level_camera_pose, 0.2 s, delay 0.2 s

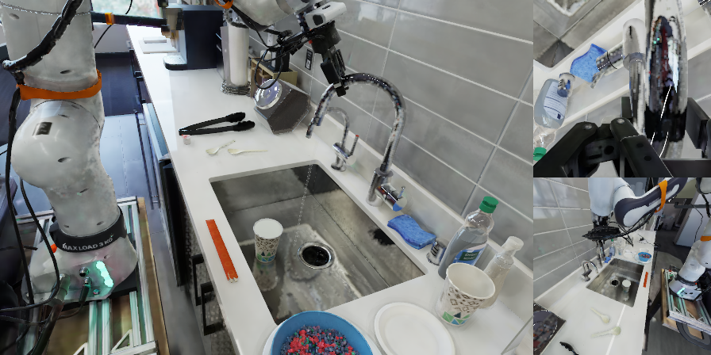R 218 300 878, 47 86 -18, 35 1 94, 44. Camera 631, 3 56 83, 100 -6 0
R555575469547586482535501594044

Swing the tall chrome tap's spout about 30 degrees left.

R553575470547587483535500594044
